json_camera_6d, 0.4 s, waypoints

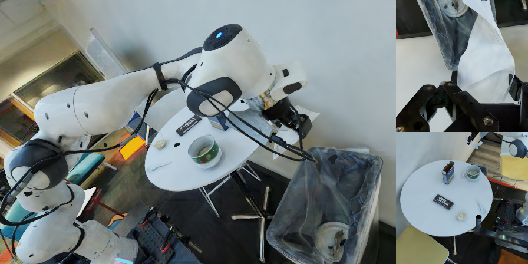R 262 -5 533, 65 47 59, -48 -35 81, 65. Camera 509, -50 -70 -50
{"arm": {"position": [0.262, -0.005, 0.533], "rotation": [-0.587, 0.809, 0.001, -0.478, -0.348, 0.807], "gripper": 0.065}}

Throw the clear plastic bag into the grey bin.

{"arm": {"position": [0.268, -0.007, 0.535], "rotation": [-0.585, 0.811, 0.020, -0.466, -0.355, 0.810], "gripper": 0.024}}
